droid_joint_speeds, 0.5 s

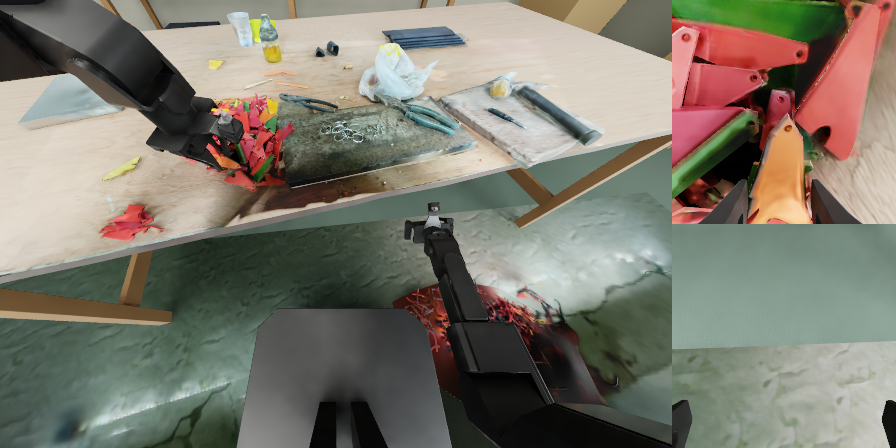R joints 1 9 0 -82 0 0 25, 562 -283 -289, 83 -10 -54, -1 -99 17, 99. L joints 103 -56 -106 103 62 -55 -56, 515 250 26, 20 -10 -98, -93 28 -22, 32. Torso joints 200. Base. Camera 219 23 280, 50 0 -86, 0 -100 0

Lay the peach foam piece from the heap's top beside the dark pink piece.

[0.00, 0.00, 0.00, 0.00, 0.00, 0.00, 0.00, 0.00, 0.00, 0.00, 0.01, 0.00, -0.01, 0.00, 0.01, 0.75, 0.000, 0.000, 0.000, 0.000]
